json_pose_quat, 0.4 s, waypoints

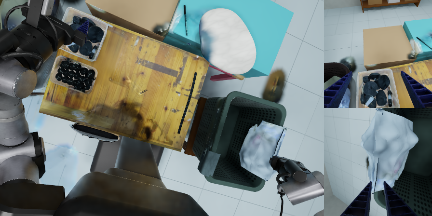R 203 -612 138, 6 -45 -89, -12 88 -46, 27. L 446 346 256, 80 -12 -58, -16 -99 -2, 103. Camera 286 99 871, -4 -17 -98, 31 -94 15
{"right": {"position": [0.203, -0.612, 0.138], "rotation": [0.014, -0.063, 0.970, -0.234], "gripper": 0.027}, "left": {"position": [0.446, 0.346, 0.256], "rotation": [0.026, 0.887, -0.076, 0.455], "gripper": 0.103}}

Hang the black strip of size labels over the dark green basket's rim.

{"right": {"position": [0.220, -0.538, 0.145], "rotation": [0.014, -0.288, 0.931, -0.222], "gripper": 0.028}}
